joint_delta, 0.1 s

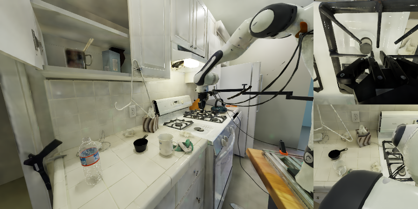R joints -24 17 -22 -114 8 130 -35, 425 -422 167, -1 1 -100, 24 97 1, 18. Camera 375 531 376, 45 -88 -15, -89 -45 -3

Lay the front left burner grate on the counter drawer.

R498509501506503507498539
